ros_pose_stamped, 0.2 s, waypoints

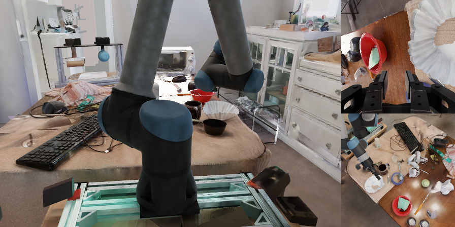R 569 -261 145, 74 -7 -67, -65 18 -74, 25. Camera -559 56 440, 93 -11 -34, -12 -99 0
pose: {position: {x: 0.5692, y: -0.2606, z: 0.1454}, orientation: {x: -0.574, y: 0.712, z: -0.283, w: 0.290}}
gripper: {position: 0.0249}

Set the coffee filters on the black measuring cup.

pose: {position: {x: 0.5105, y: -0.2836, z: 0.1232}, orientation: {x: -0.622, y: 0.668, z: -0.275, w: 0.302}}
gripper: {position: 0.0250}
